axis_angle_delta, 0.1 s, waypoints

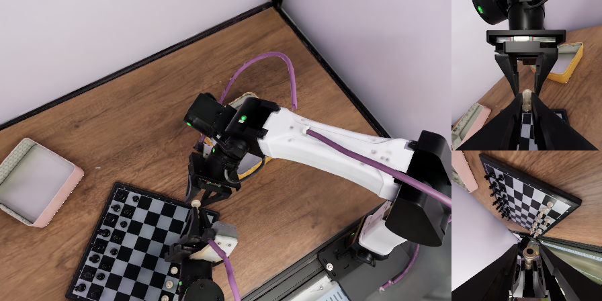R 274 -22 153, -19 68 -71, -55 -67 -50, 31. L 243 -9 169, 83 -48 -28, -55 -67 -50, 12. Camera 152 -9 750, 29 -19 -94, -52 -86 2

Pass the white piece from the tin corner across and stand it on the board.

right position: 0.0 0.0 0.0; rotation: -0.27 0.90 0.34 0.4; gripper: 3.3
left position: -0.2 0.1 -0.1; rotation: 0.37 0.90 -0.23 0.8; gripper: 0.6
